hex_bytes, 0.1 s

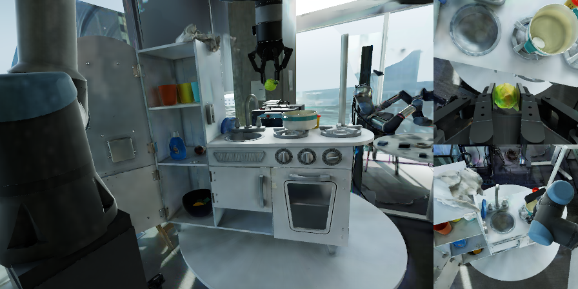R 171 -21 704, 2 98 18, 99 0 -12, 28. Camera 646, -2 24 97, 100 10 0

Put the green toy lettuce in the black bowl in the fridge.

7A673795E800800800FF0
